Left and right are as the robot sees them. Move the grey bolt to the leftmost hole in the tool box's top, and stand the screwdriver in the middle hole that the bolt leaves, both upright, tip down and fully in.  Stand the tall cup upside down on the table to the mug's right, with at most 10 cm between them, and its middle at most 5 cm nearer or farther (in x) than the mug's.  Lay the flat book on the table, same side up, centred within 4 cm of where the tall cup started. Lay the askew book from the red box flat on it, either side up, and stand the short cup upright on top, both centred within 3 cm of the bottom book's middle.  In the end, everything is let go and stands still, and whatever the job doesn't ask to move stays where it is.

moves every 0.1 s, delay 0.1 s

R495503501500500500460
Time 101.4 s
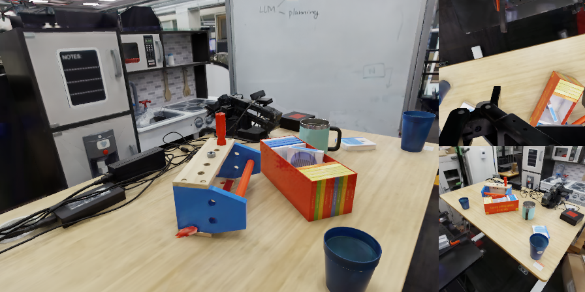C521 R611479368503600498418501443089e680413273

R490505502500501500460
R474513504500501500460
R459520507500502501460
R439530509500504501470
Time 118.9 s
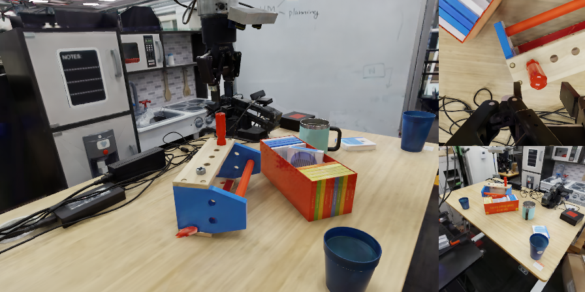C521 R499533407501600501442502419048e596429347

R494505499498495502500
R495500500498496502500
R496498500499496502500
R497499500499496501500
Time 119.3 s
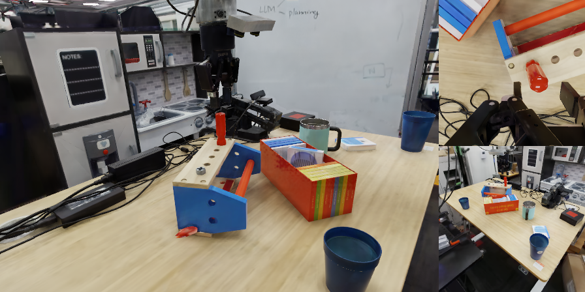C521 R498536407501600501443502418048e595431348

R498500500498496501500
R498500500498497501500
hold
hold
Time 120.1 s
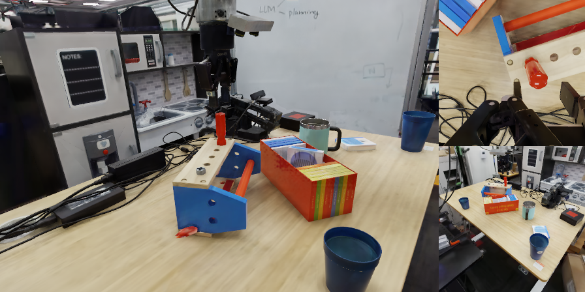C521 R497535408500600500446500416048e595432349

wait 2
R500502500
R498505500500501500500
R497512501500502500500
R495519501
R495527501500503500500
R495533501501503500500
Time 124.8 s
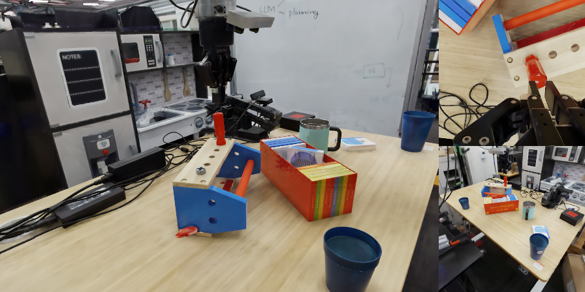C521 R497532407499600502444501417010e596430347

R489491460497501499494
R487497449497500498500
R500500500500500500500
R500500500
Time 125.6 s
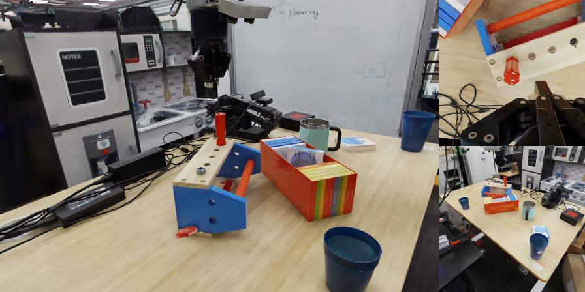C521 R494530399499600502443501418000e596428344

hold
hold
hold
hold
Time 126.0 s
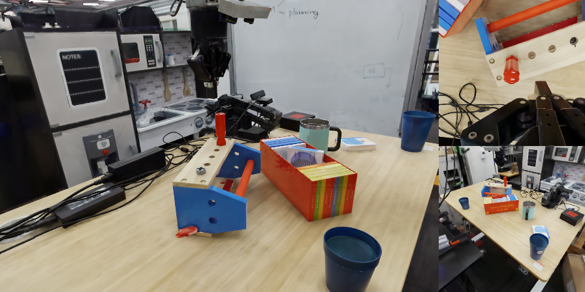C521 R493529399499600502443501418000e596428344

hold
R501501503499499500540
R502501506499499500540
R504503512498500499540
R505505518497500499536
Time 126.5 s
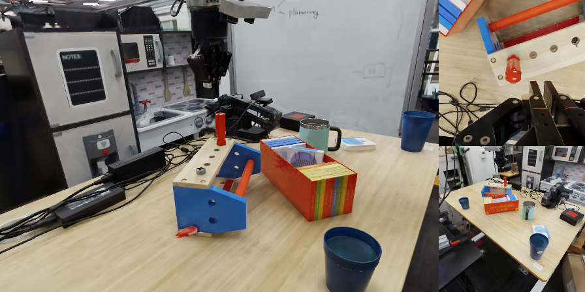C521 R494529400499600502444501417016e596428344

R505512522497501499527
R504520524496501499518
R500531517496501499509
R497538510496500499500
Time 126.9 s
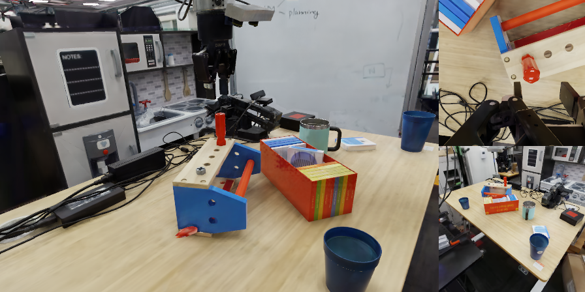C521 R497531406500600503444502417048e596429346

R494542504496500500500
R492543501497500501500
R494536501
R496528500
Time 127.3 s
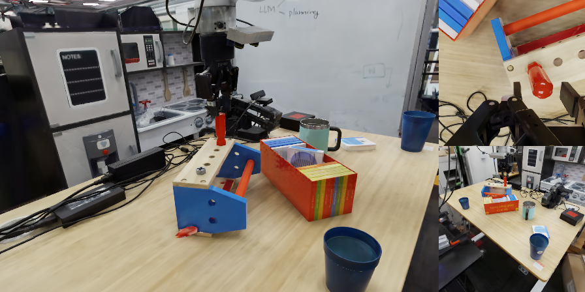C521 R498542407501600501444501417048e594434349

R497518500
R497510500
R497505500
R497504500
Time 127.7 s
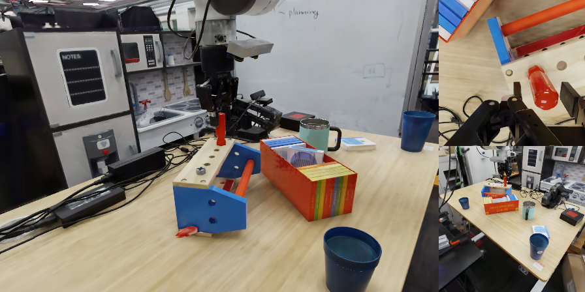C521 R497547407501600500444501417048e593436350

R498504500
R498504500
R498504500
R498504500
R498503501
R498502501
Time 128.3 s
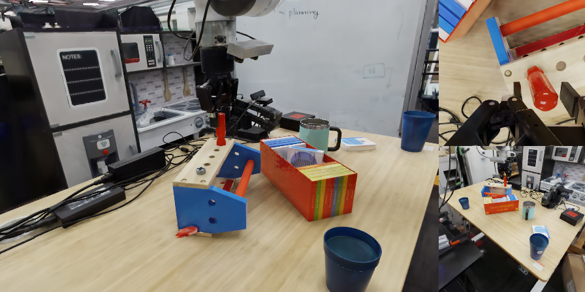C521 R497548407500600500444500417048e592436350

R498500501
R498499501
R498499501
hold
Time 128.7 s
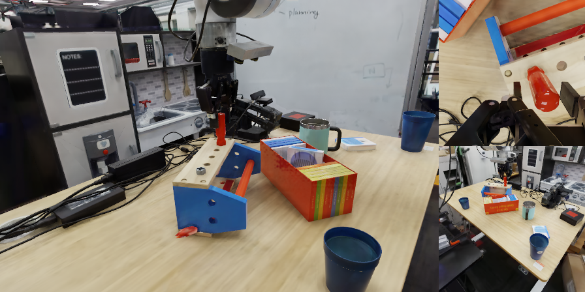C521 R497548407500600499444499417048e592437350

hold
hold
hold
hold
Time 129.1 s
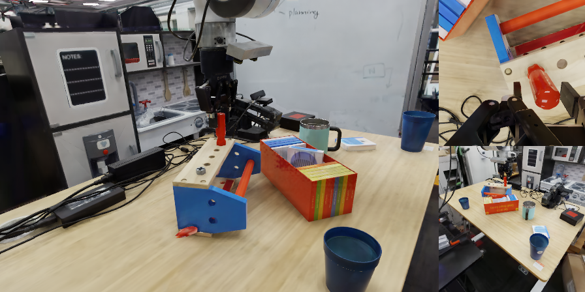C521 R497548408500600499444499417048e592437350

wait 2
R501499499500500500460
R501499499500500500460
R501499499500500500460
R501499499500500500464
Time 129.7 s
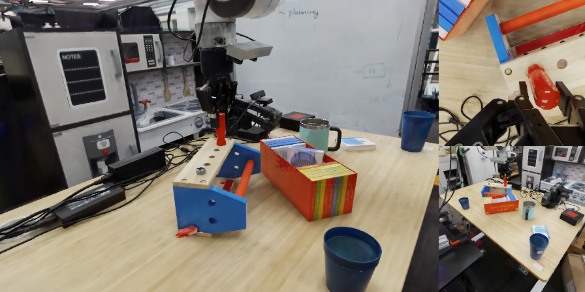C521 R497548408500600499444499417031e592437351

R501499499500500500474
R501499499500500500476
R502498498500500500476
R503496498500500500476
R505491497
R506485497
R507477497
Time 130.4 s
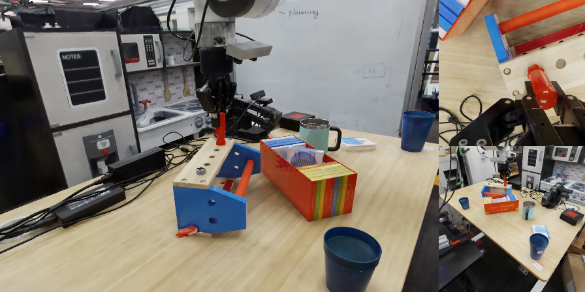C521 R496548407500600499444499417024e592437350

R508470496
R509465495
R509461494
R508463493
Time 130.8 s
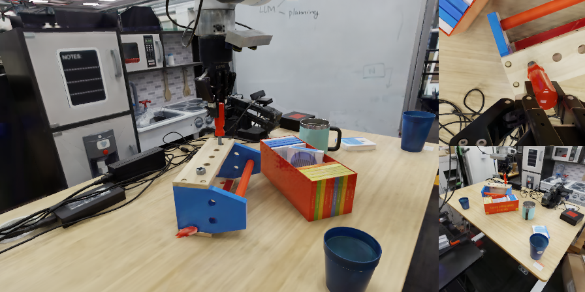C521 R496541408499600500444499417024e594434349

R506465493
R502474483
R498481474
R493489461
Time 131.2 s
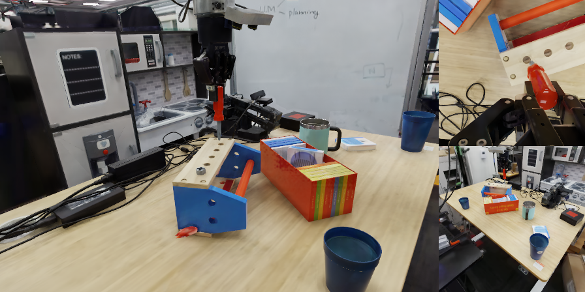C521 R495531406498600500444499417024e595430347

R491495451
R493501452500502497490
R496505457500503497490
R502507473501503498490
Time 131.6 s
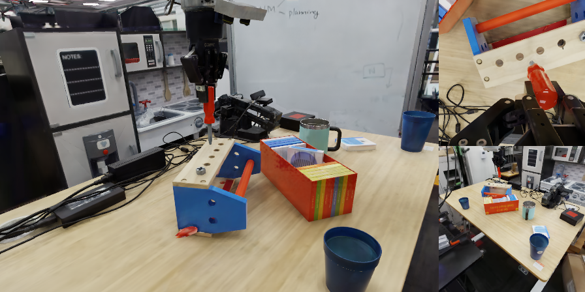C521 R490530393499600498446498416024e594429344

R506508486501504498490
R508506496502504499490
R508504500502504500490
R506502501502503500490
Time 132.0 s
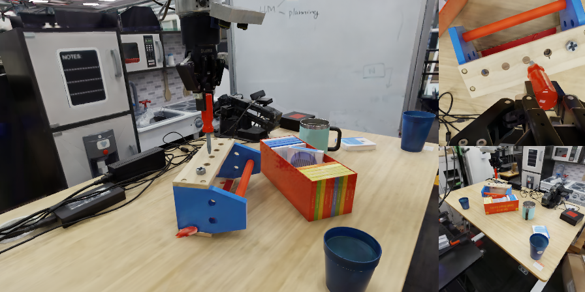C521 R490533388501600497446498416024e593429342

R506502501502503500490
R505501502502503501490
R505500502503503501490
R505500502503503501490
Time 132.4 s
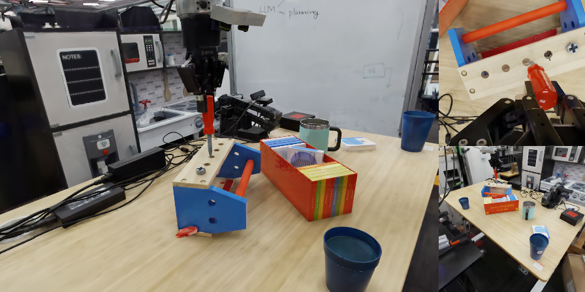C521 R490534388501600497446498416024e593429342

R505499501502503500490
R505498502502503500490
R505498502502503500490
R504498502
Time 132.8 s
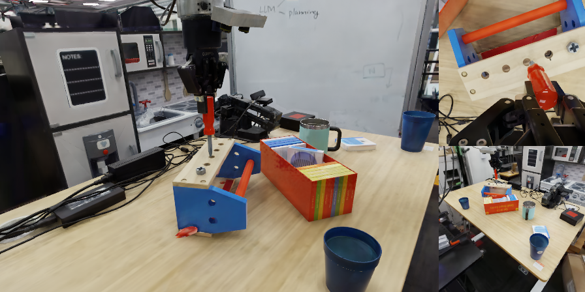C521 R491534388500600497445498417024e594428342

R503499501
hold
hold
hold
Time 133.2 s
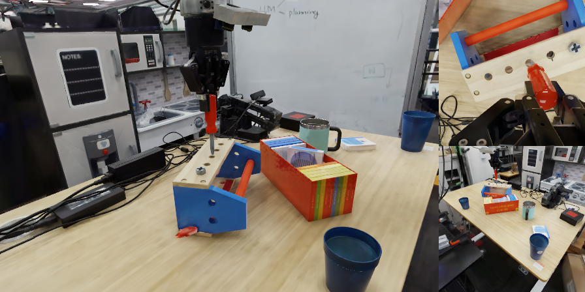C521 R492533388500600498443498418024e595427342

hold
hold
hold
hold
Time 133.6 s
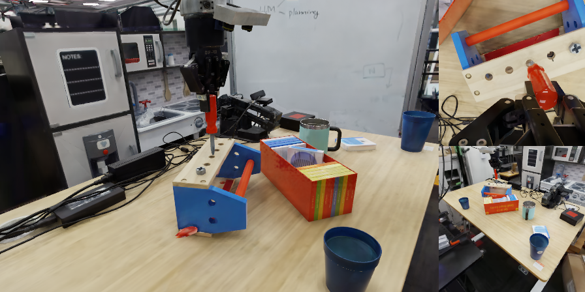C521 R492533388500600499443499418024e594427341

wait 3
R498500501
R497500502
R496501502
R495501503
R495501504
R495502504
R495503503
R495504503
R496504502
R496504502
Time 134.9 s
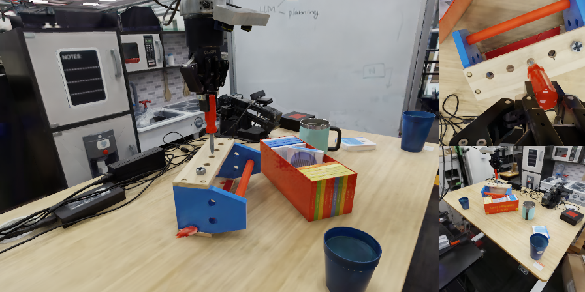C521 R491534389500600499443499418024e594427341

R496503502
R495503502
R495505502
R494507503
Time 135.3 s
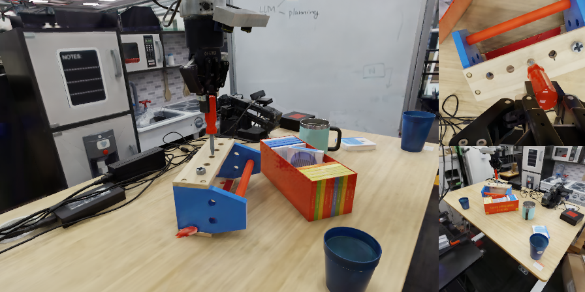C521 R491534389500600499443499418024e594427342

R494513503
R495517502
R495523502
R496526501
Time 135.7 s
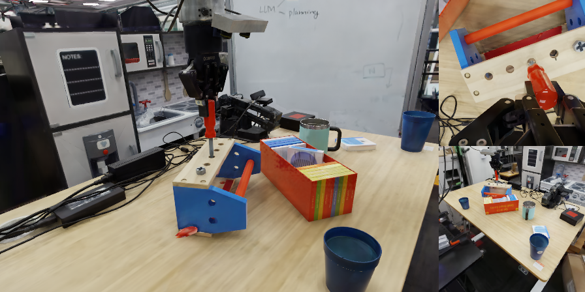C521 R491537389500600499443499418024e593429342

R497527501
R499526500
R500521499
R502515499
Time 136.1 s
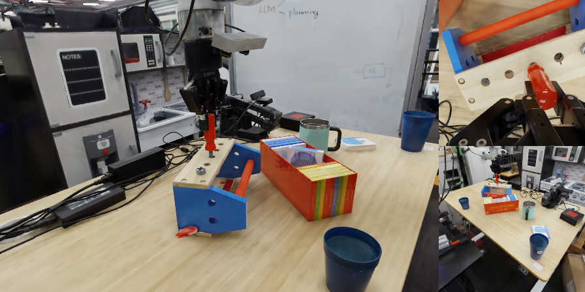C521 R490545389500600499444499417024e591432343

R502508499
R502504499
R502501499
R502501498
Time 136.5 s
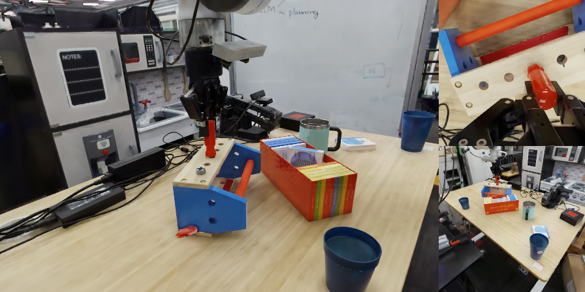C521 R490547389500600499444499417024e590433344

R502501498
R502501498
R503501499
R503500499
R502500500
R502499500
R501498500
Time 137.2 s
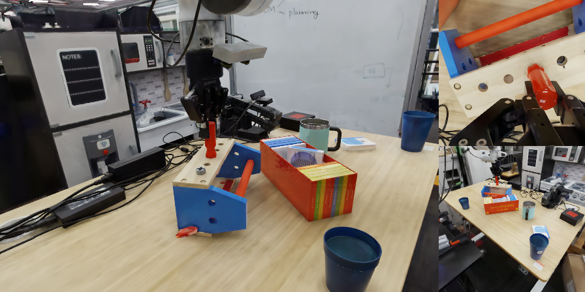C521 R491548389500600499443499418024e590433344

R501498500
R501498500
R501498500500500500540
R501498500500500500540
R501499499500500500540
R501499499500500500540
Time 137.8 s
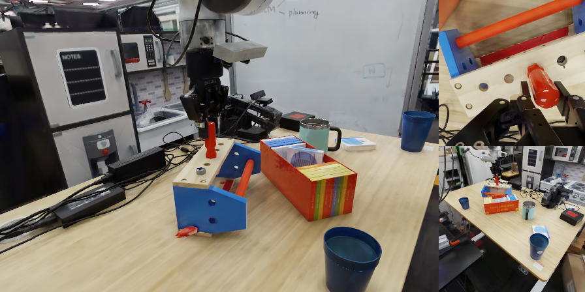C521 R491548389500600499443499418037e590433344

R501494499500500500540
R500489500500500500538
R500477500500500500529
R501468499500500500520
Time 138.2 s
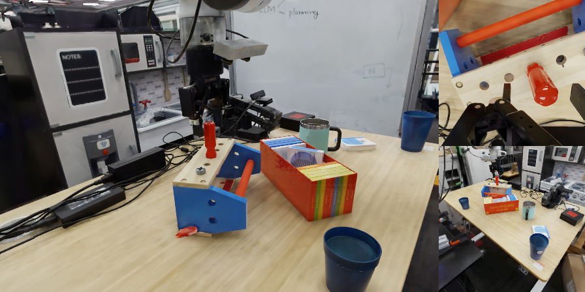C521 R491546389500600499443499418073e591432343

R511463502499498498511
R521462504498497495500
R541462512497495492500
R556462520496492490500
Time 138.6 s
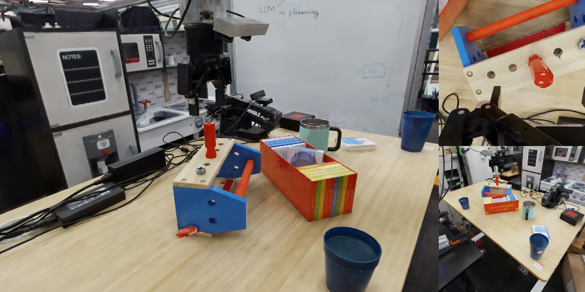C521 R492536391500600501443501418089e594428342

R572467528495489489500
R582471532494487488500
R588480533494486488500
R590487532494486488500
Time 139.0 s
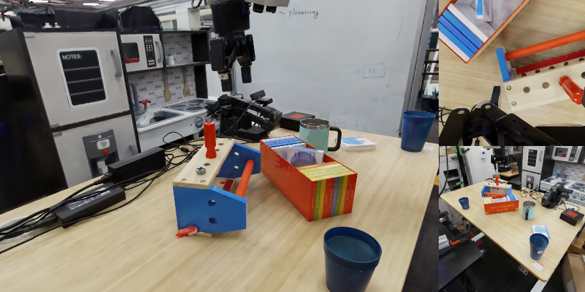C521 R511526400510599499450504414089e602421342

R589494530494486488500
R588497529494486488500
R587498529494486488500
R586498530494486488500
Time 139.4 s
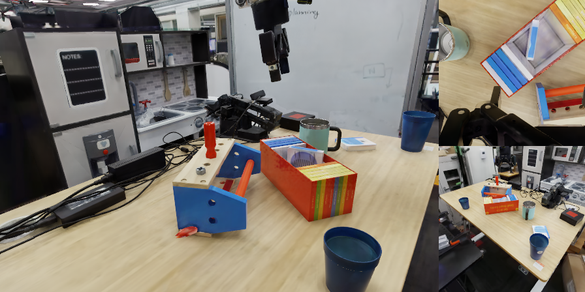C521 R538524412522598497459507409089e610416343

R586497531494486488500
R585496531494486488500
R584498531494486489500
R583500531493486489500
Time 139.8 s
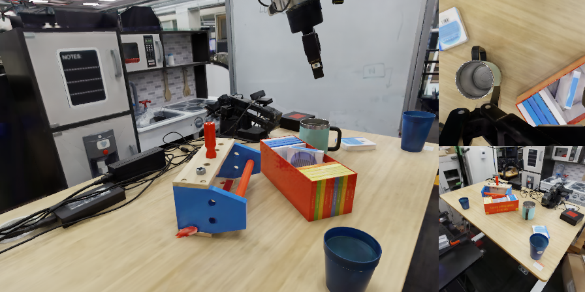C521 R564525424534594498470508405089e616413344

R581508531493486488500
R580515531493486488500
R575527531493487488500
R570537532494487489500
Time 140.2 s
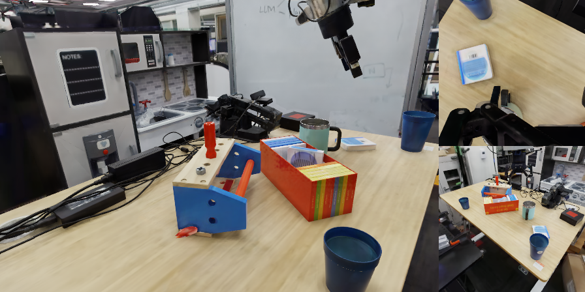C521 R591527434546589498482507402089e621412347

R564550534494486490500
R561559535494486490500
R558563535494486490500
R557564535494487490500
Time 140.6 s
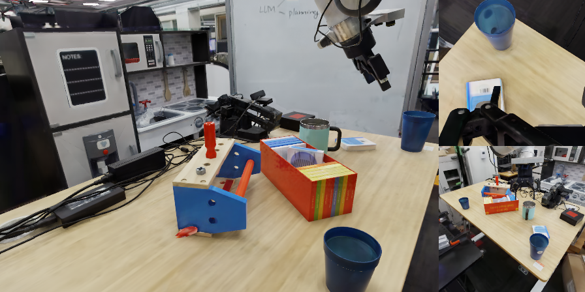C521 R613539442556583501493505400089e622416353

R552559533494488491500
R548554532495489492500
R538544529496491495500
R531536527496493496500
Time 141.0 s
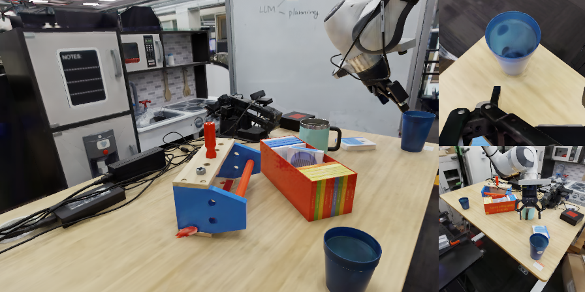C521 R631555448564577503503502400089e621424362

R521525522497495498500
R513518519498496499500
R505512516498496500500
R500508514498497500500
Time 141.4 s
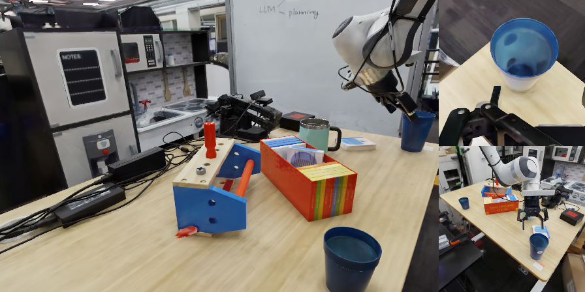C521 R639561451566575504506500400089e621428366

R497506513498497500500
R497506513498497500500
R497506512498497500500
R497507511498497500500
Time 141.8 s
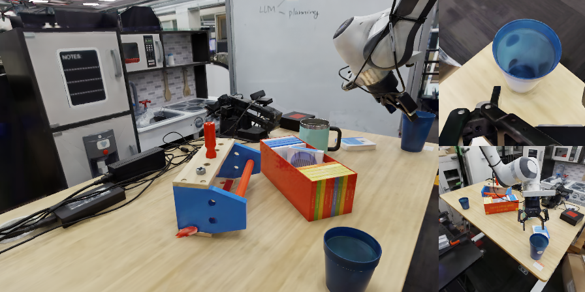C521 R640562452566575505507500400089e621429366

R498507510
R499506507
R499504504
R499501501
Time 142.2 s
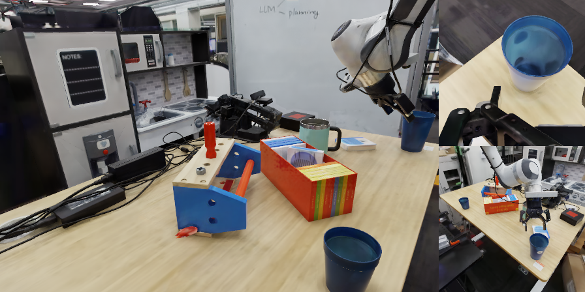C521 R639563454566575505509499400089e621431368

hold
R498498498
R499498497
R500498497
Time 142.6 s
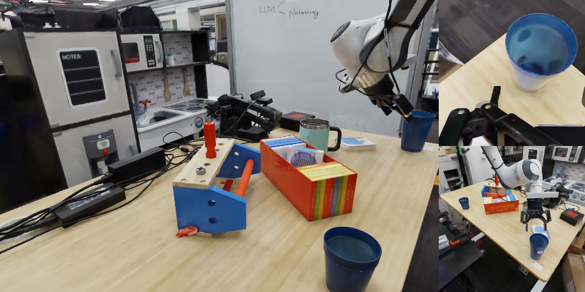C521 R639564455566575505509499400089e621432368

R500498497
R501498497
R500498497
R500498497
R500498497
R502499498
R505500498
R510505499
R515508500
R522513501
R527518503
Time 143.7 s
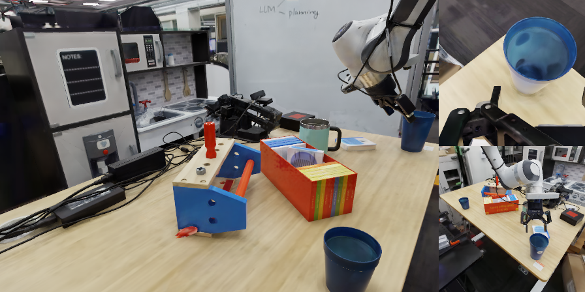C521 R641564455566575504508499400089e622432369

R530521505
R532524506
R527521505
R520518504
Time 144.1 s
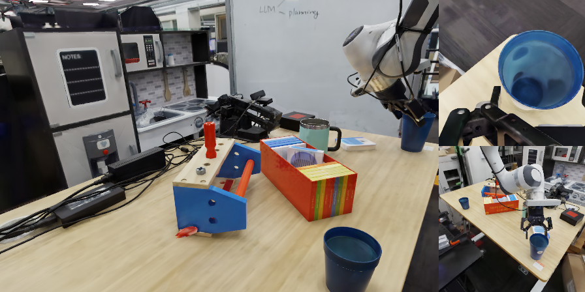C521 R649568454565576503507498400089e624433371

R512512504
R505508504
R502506505
R502505505
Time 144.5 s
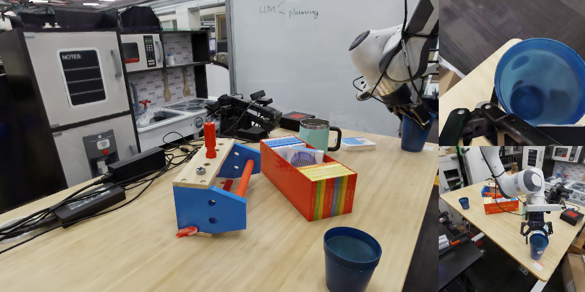C521 R653571454565576503507498400089e625434372

R502505504
R502504502
R501502502
hold
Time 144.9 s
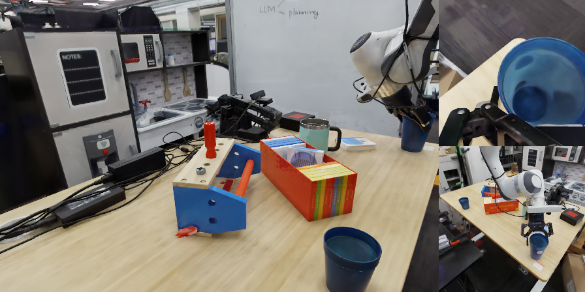C521 R654572455565576505509498400089e625435373

hold
R499499501
hold
hold
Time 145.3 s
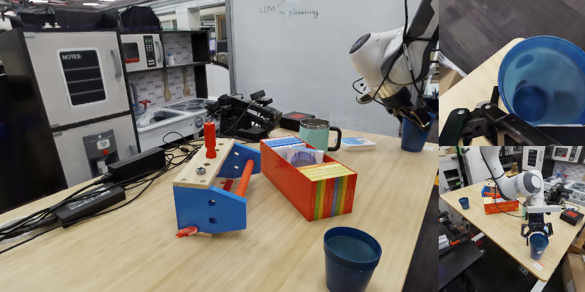C521 R653572455566575505509498400089e624435372

hold
R500499501501501500460
R500499501501501500460
R500499500500501500460
R500500500500501500460
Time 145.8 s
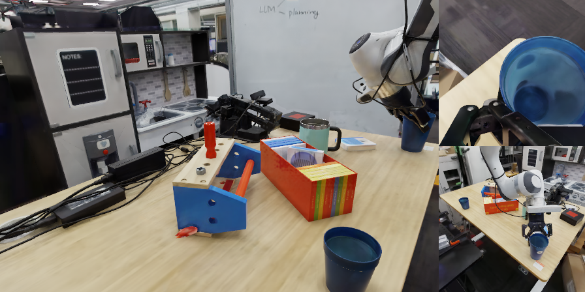C521 R653572456566575505509499400077e624435372

R500494500500501500460
R500488500500501500460
R500479499499500502490
R500471498499500503490
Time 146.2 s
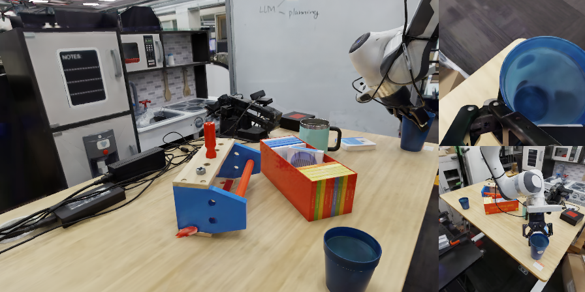C521 R653571456566575506509500400077e625435372

R495469492496499511490
R490470484494498518490
R477477471491496528490
R467481463490494536490
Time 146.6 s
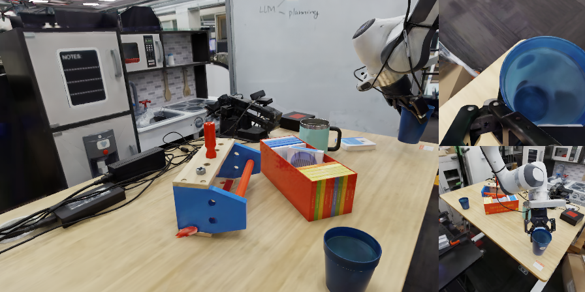C521 R651565457559581505509500400077e628430370

R457486455489492540490
R452488451489491542490
R449491450490491543490
R448494451491491543490
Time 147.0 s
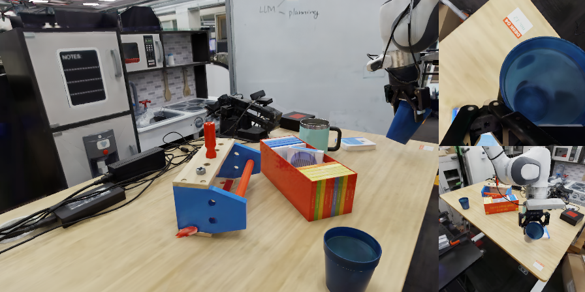C521 R639563448524597498514494401077e640421364

R450499454492491542490
R451504456493491542490
R454513460494491542490
R455520464494491542490
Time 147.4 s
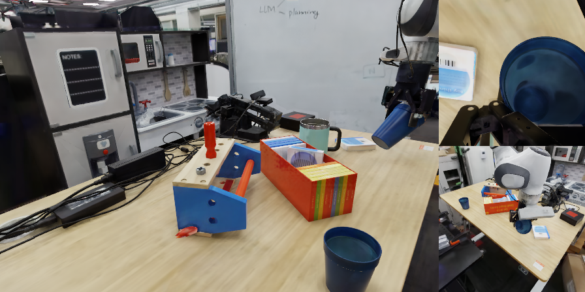C521 R624564435482598488523492403077e653418362

R459529470494492539490
R460533474494493537490
R465533482495494531490
R469530490497495527490
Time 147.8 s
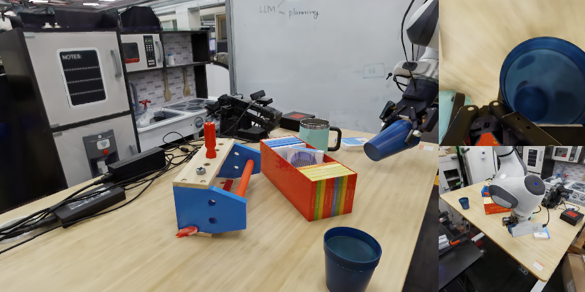C521 R615573425451585480530495405077e667426366

R476522498499496519490
R481514503500497514490
R485503505501498510490
R488496505501498507490
